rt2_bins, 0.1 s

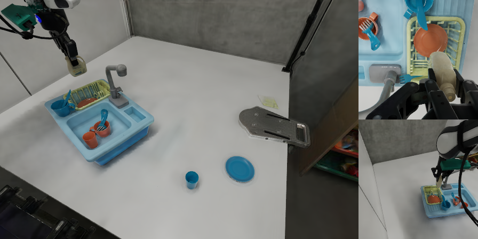R 606 219 264, 3 4 -100, 32 95 5, 28. Camera 213 -364 567, 65 28 -71, 40 -92 1

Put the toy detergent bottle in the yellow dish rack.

0 126 128 115 128 129 128 254
